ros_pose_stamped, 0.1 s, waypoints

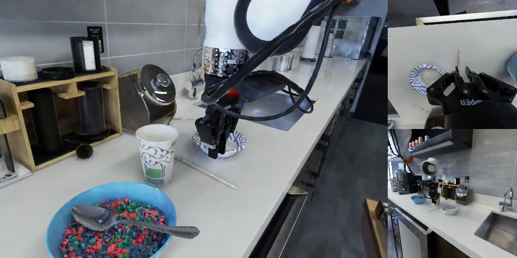R 482 3 73, -1 0 -100, 25 97 -1, 27. Camera 338 467 337, 36 -84 -41, -90 -42 6
pose: {position: {x: 0.4825, y: 0.0031, z: 0.0732}, orientation: {x: -0.125, y: -0.992, z: 0.003, w: 0.005}}
gripper: {position: 0.0268}

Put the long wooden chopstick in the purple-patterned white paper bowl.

pose: {position: {x: 0.4875, y: 0.0004, z: 0.0748}, orientation: {x: -0.130, y: -0.991, z: 0.001, w: -0.002}}
gripper: {position: 0.0276}
